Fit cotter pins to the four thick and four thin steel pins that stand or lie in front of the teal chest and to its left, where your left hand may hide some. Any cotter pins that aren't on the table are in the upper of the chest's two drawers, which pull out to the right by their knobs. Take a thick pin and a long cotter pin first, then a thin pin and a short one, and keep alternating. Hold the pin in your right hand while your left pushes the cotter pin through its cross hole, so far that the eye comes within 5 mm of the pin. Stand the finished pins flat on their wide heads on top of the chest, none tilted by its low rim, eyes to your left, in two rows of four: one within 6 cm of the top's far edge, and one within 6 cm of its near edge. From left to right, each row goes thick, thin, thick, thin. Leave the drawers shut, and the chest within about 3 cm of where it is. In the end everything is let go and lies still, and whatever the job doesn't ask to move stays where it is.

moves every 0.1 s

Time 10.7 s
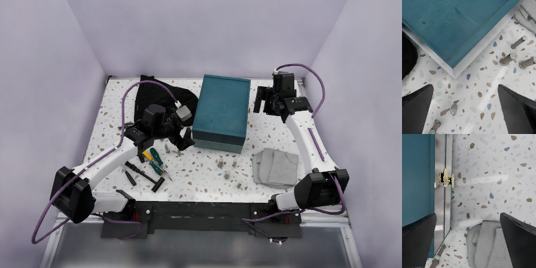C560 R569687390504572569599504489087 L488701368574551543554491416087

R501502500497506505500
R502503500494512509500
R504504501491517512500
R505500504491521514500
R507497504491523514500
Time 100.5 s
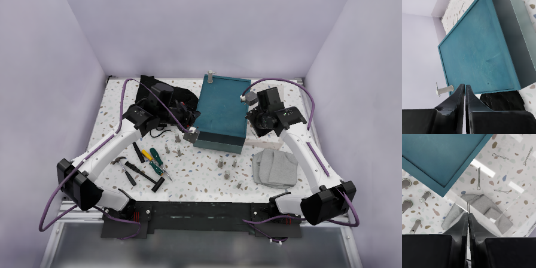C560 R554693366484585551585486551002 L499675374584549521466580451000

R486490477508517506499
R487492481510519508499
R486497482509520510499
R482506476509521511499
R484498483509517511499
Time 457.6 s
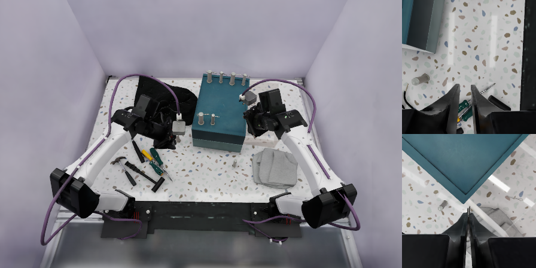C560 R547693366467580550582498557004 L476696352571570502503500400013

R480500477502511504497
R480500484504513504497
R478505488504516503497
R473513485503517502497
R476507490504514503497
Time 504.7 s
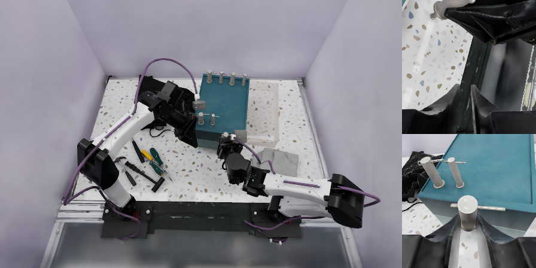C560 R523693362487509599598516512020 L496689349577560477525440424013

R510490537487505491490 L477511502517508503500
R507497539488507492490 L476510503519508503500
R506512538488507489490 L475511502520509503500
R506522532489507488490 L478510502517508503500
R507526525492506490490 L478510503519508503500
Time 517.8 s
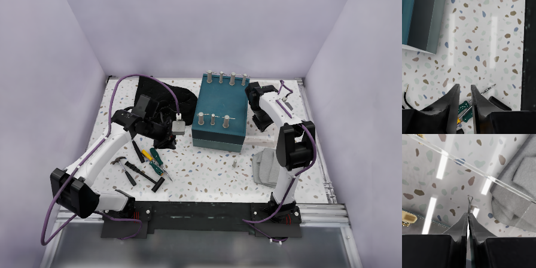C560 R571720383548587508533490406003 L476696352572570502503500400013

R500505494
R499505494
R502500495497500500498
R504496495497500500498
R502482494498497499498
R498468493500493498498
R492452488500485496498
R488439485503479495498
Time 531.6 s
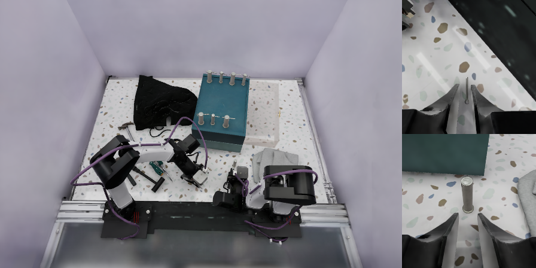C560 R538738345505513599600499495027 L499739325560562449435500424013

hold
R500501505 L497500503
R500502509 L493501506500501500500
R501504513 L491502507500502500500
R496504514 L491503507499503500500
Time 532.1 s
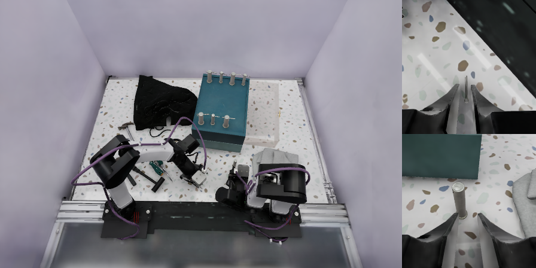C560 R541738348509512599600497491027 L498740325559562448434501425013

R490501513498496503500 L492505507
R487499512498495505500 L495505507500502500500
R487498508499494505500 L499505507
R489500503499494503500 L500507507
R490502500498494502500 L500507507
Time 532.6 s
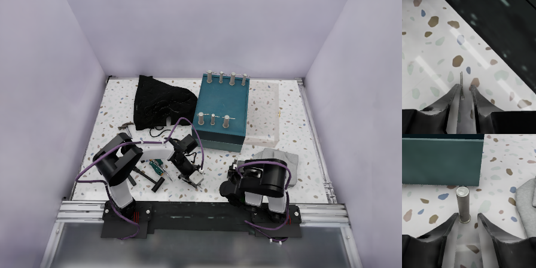C560 R540738352510512599599498490027 L497742325558560446431501427013

R491501499498495502500 L500507508
R492502499498495502500 L499507508
R492502499498495502500 L498507509502499502500
R493501499498496502500 L498507509502499503500
R496502499498497501500 L498507509502499503500
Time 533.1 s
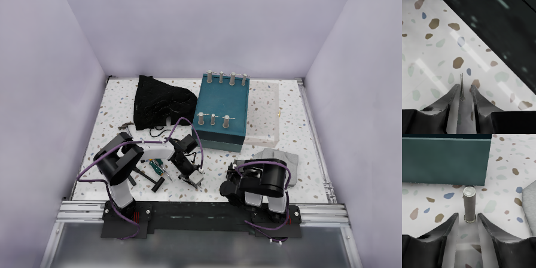C560 R538738352507513599600500493027 L497742325559559445431500427013

R498501499499498500473 L498507509503499503500
R500502499499499500473 L498507509503499503500
R502502499500500499484 L498507509503499503500
R501502499500500499488 L498507509503499503500
R501502499500500499488 L498507509503499503500
R501502499500500499488 L498507509503499503500
R501502499 L497507509503499503500
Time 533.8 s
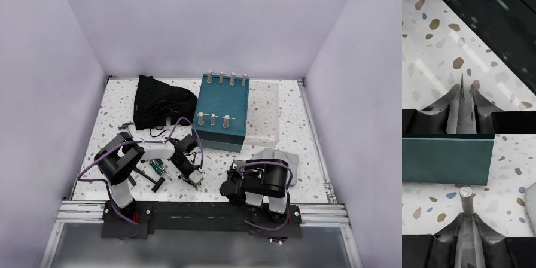C560 R538738351505513599600501495013 L497742325559558444431500427013

R501502499 L497507509504499503500
R501501500 L497507509504499503500
R502501500 L497507509504499503500
R502501500 L497507509504499503487
L497507509504499503487
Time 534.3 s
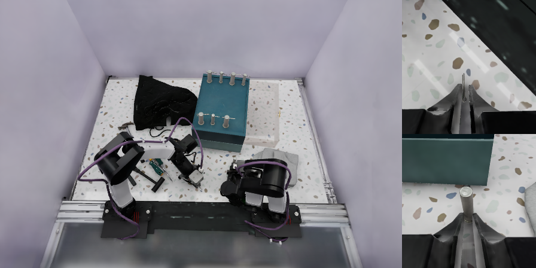C560 R538738352505513599600501494013 L497742325559558444431500427005

L498507509504499503493
L498507509504499503500
L498507509504499503500
L498507509504499503500
L498507509504499503499
L498507509504499503499
L498502509504499503499
L498497509504499503499
L498488508503496505499
L497479506501493506499
L493468506497487509499
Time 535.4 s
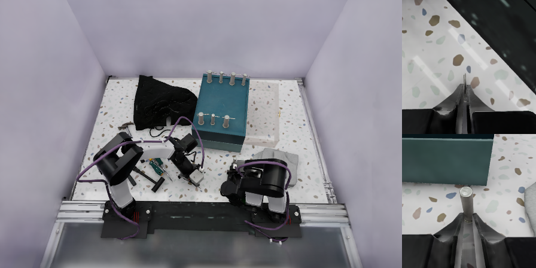C560 R538738352505513599600501494013 L496741326558561446433498426002

L491459505493482510499
R498488499 L489456505489478510499
R495474499500499501490 L487458505486477510499
R486462501501500503490 L486464504485478510499
R477456503502500507490 L488467503485481509499
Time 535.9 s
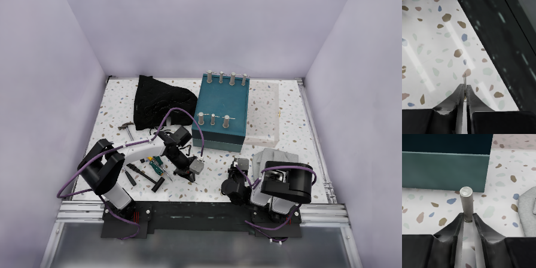C560 R538732351505513599600501495013 L492729327563562453452483414002

R472458503502500506490 L489469502486483508499
R469459503502500507490 L490468503487484507499
R469457504502501509490 L491467504487485506499
R467453505503502512490 L491465505487485506499
R475462504503502512490 L494472503490489504499
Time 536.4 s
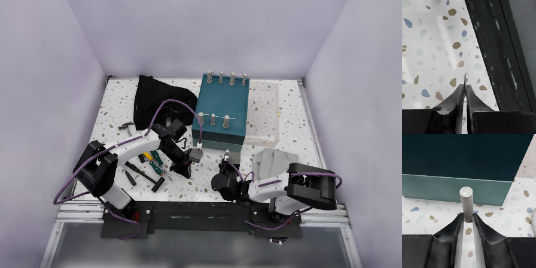C560 R527720353502514599600501498013 L488722330564563456470467410002

R475460504504502513490 L494472502490490504499
R474456504504503514490 L494471503489490504499
R466446505505503517490 L493467507488488505499
R471451504505503518490 L495472506490490503499
R475453504505503517490 L494476503489489504499
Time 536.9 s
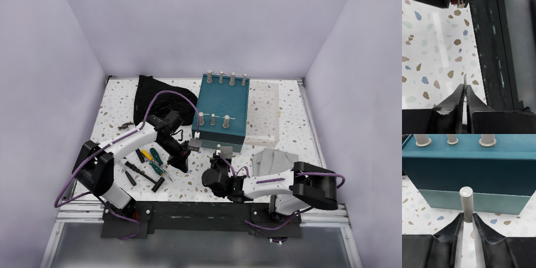C560 R518711354500513599600506499013 L486715333565563458482458411002

R480457504505504515490 L493479500488488505499
R476452504505504516490 L494478502488487506499
R479456504505503516490 L496479503491489504499
R480459503504503515490 L495477504489487505499
R480461504504503514490 L492475506487484507499
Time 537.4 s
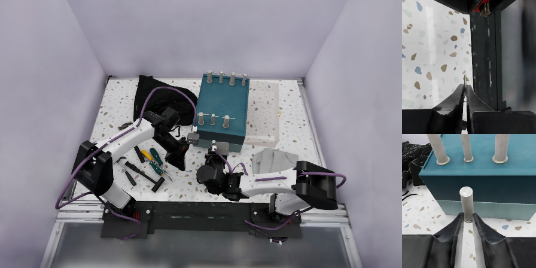C560 R512703354499511599599511499013 L484710334566563459496448414002

R482463503504504513490 L492476507487483506499
R487468503504504513490 L493479505487485505499
R494476501503504512490 L494483501488487504499
R497479502503503511490 L495483500488488503499
R496478502503503512490 L497484501491491502499
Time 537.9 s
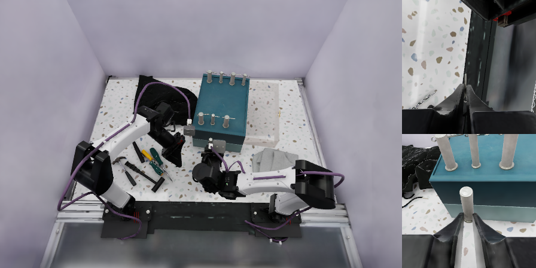C560 R509700355500511599599512499013 L481706336568563462513439422002

R495477502503503512490 L499485500494493500499
R495478502503503512490 L501487499496496499499
R496481501503502511490 L501488499497497499499
R498489500502501507490 L501489499497497498499
R500494500501500504490 L502489500498497498499
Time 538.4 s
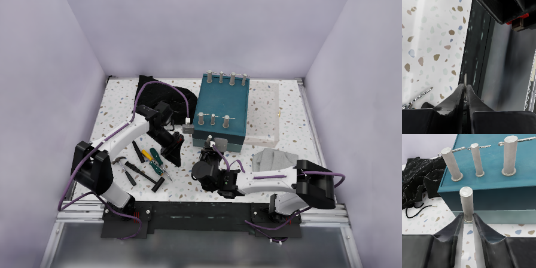C560 R508695355502508600598521497013 L480705336568563462517437425002

R500497500 L502490500498498498499
L502491500
L502493499
R501502500 L501497499
R500503500
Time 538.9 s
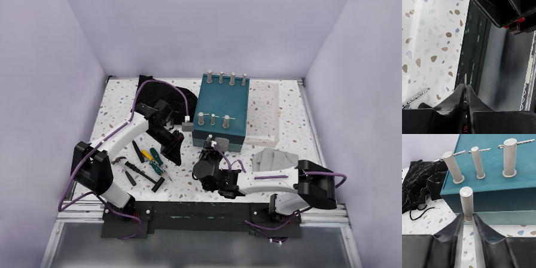C560 R508694355502507600597524497013 L481703336569561462517435426002

R500503500
R500503500
R500503500
R500503500
R500503500
R500503499
R500503499
R500503499
R500503500
R501503500
R501503500
R501502500
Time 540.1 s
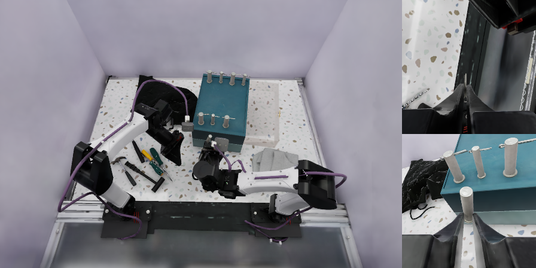C560 R508694355501507600597524497013 L481703336570561462517435426002

hold
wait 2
L506491507498496500499
L512480514494492499499
L521465525490486498499
L528455533487482497499
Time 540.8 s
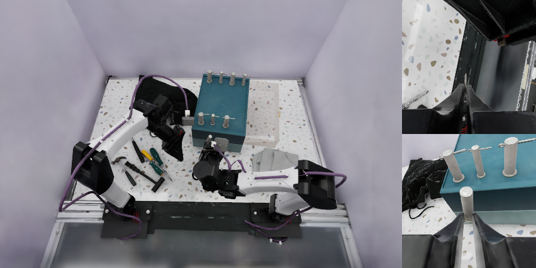C560 R508694355501508600597523497013 L484697340573559466521433429002

L530454534482480497499
L530456533480480497499
L525469524483485498499
L520481516487489498499
L515492510491494499499
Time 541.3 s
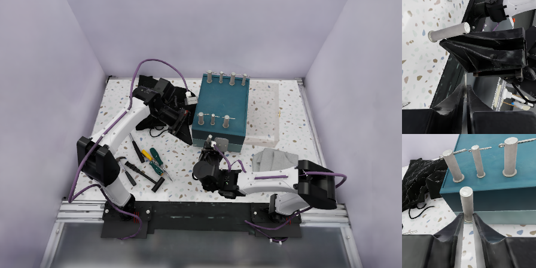C560 R508694355501508600597523497013 L493684349580553472532422446002

L515496508495496499499
L515497509497498499499
L515496510499498498499
L515496509
L513498508
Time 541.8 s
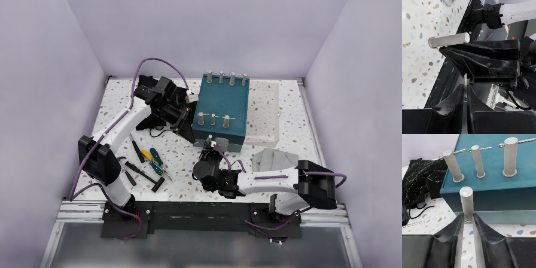C560 R508694355501508600597523497013 L495683351581552473534420450002

L510498507
L509499506
L508499505
L508499505
L508499505
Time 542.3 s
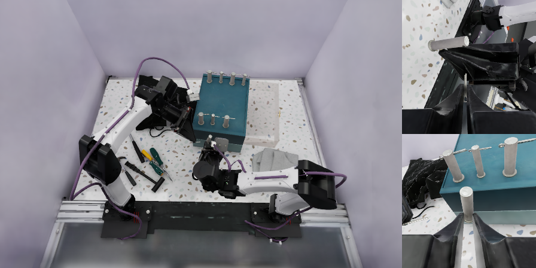C560 R508694355501508600597523497013 L496682351582551473534420450002

L507500504
L504500503
L502500501
hold
hold
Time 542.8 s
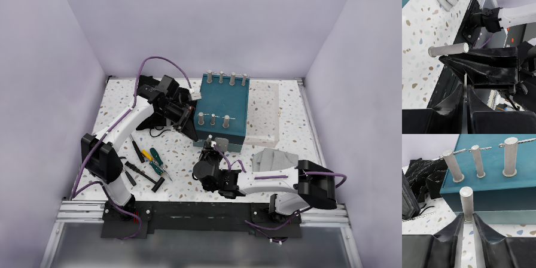C560 R508694355501508600597523497013 L497682352582551473533420450002

hold
hold
L504500503500499499499
L507501505500497499499
L509501507501497498499
L507502506501497499499
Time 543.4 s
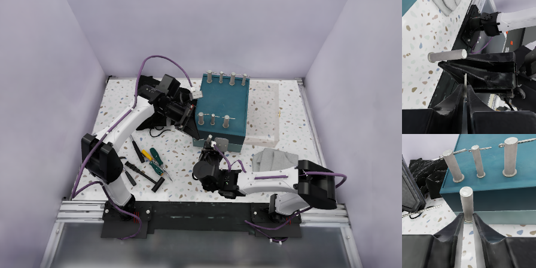C560 R508694355501508600597523497013 L500682354583549475532420449002

L506504505500497499499
L506506504500497500499
L506507504500496500499
L506508504500496500499
L503508503500497501499
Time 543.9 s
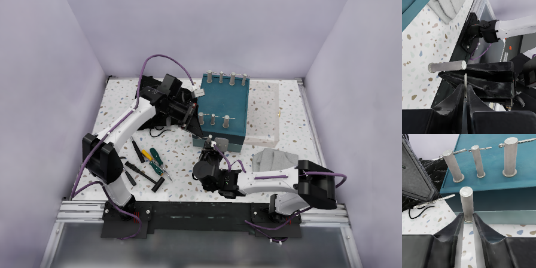C560 R508694355501508600597523497013 L503682356585547478531419450002

L500506502
L498506501
L498506500
L498506499
L497507499
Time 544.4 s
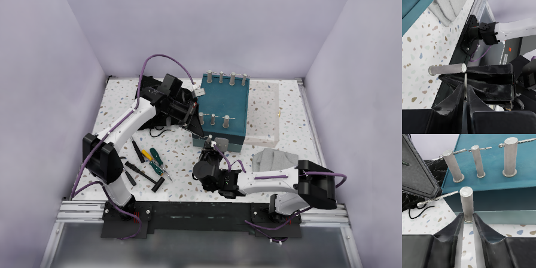C560 R508694355501508600597523497013 L503682356586547478531419450002

L497507499
L497505499
L498501500
L499498500
L499497500
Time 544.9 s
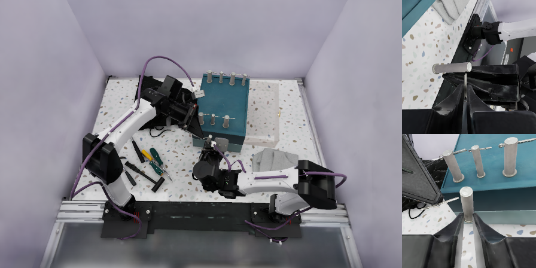C560 R508694355501508600597523497013 L503683356585548479533420450002

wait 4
L502501501
L505501502
L505501502
L504501502
L503501503
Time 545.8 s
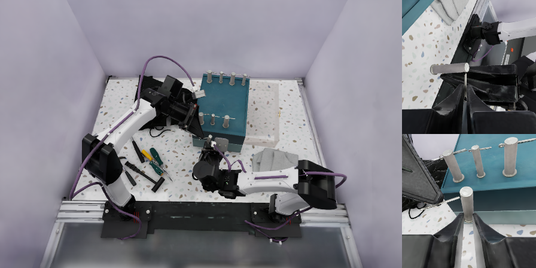C560 R508694355501508600597523497013 L503683356585548479533420450002

L502501503
L502501503
L503501503
L502501503
L502501503
L502502502
L502501502
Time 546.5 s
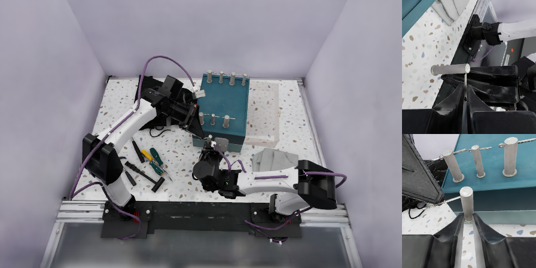C560 R508694355501508600597523497013 L503683356585548479533420450002

L502500502
L501499502
hold
hold
hold
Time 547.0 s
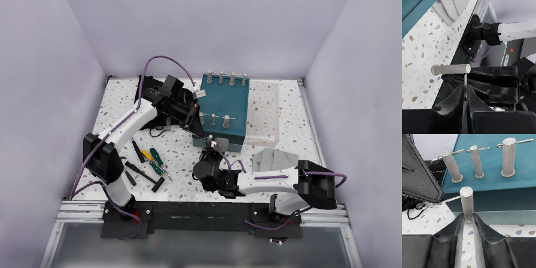C560 R508694355502507600597522497013 L504683356585549479534420450002

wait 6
L500500500
L501500500
hold
hold
hold
hold
L503501500
L506502501
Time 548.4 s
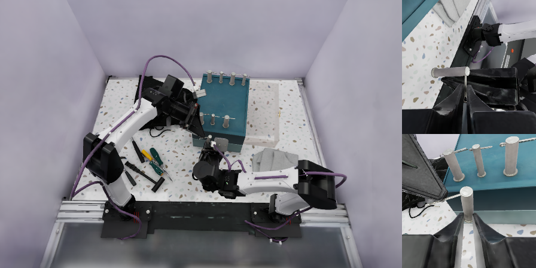C560 R507694355500508600597523498013 L504683357585549480533420450002

L508502502
L509503502
L507502502
L504501501
hold
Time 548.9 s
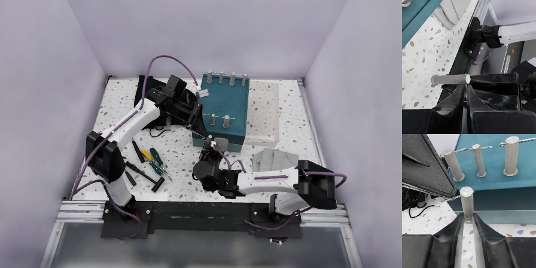C560 R507694355500508600597523498013 L507684357585548479532420449002

hold
hold
L500500499499499501518
L500500500499499501518
L500500500499499500516
